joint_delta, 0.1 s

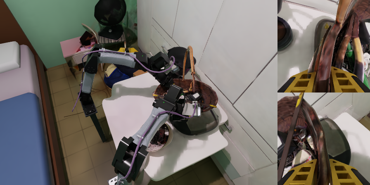R joints 31 104 93 -38 33 59, 452 -143 226, 75 -18 -64, -50 -79 -35, 13. L joints -26 112 100 -32 6 -28, 482 59 213, 61 -41 -68, -15 -90 41, 15. Camera 43 -401 959, 26 53 -81, 90 -44 0

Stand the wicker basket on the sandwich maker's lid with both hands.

R457539481554474476487 L497611604496529515485
